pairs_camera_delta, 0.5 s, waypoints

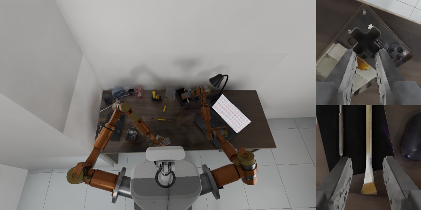R 273 -74 1534, -7 11 99, 98 -19 9, 22. L 9 330 1393, -5 35 94, -93 31 -16, 13. Camera 1446, -1 -47 -88

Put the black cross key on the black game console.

R: position x=+1 y=+5 z=+5 rotation rx=-0.3 ry=+0.2 rz=+0.3 grip=+1 | L: position x=-118 y=-37 z=+40 rotation rx=-1.9 ry=-19.5 rz=-23.6 grip=-3
